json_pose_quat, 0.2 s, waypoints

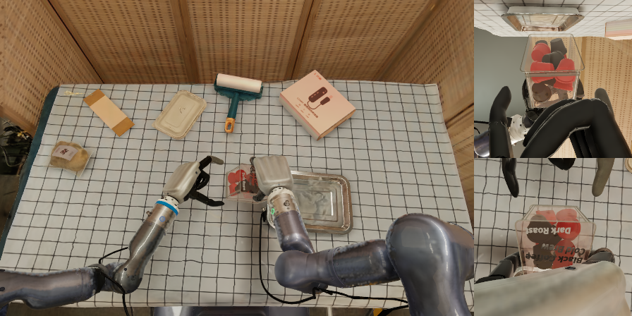R 443 -56 135, -2 39 -92, 100 6 1, 68, tips -2 86 131, -8 142 144, -23 81 103, -33 82 79, -50 83 72. L 440 40 138, 7 -97 -23, 100 7 1, 96, tips 23 68 139, 31 151 143, 35 78 87, 45 82 71, 57 84 57. Camera 223 -8 857, 37 0 -93, 3 -100 1
{"right": {"position": [0.443, -0.056, 0.135], "rotation": [0.141, -0.672, -0.714, -0.138], "gripper": 0.068, "thumb": [-0.002, 0.086, 0.131], "index": [-0.008, 0.142, 0.144], "middle": [-0.023, 0.081, 0.103], "ring": [-0.033, 0.082, 0.079], "little": [-0.050, 0.083, 0.072]}, "left": {"position": [0.440, 0.040, 0.138], "rotation": [0.458, 0.538, 0.570, -0.420], "gripper": 0.096, "thumb": [0.023, 0.068, 0.139], "index": [0.031, 0.151, 0.143], "middle": [0.035, 0.078, 0.087], "ring": [0.045, 0.082, 0.071], "little": [0.057, 0.084, 0.057]}}

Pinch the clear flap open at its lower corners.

{"right": {"position": [0.444, -0.060, 0.135], "rotation": [0.143, -0.680, -0.706, -0.139], "gripper": 0.022, "thumb": [-0.002, 0.085, 0.131]}, "left": {"position": [0.441, 0.033, 0.137], "rotation": [0.460, 0.536, 0.572, -0.417], "gripper": 0.094, "index": [0.031, 0.152, 0.143]}}
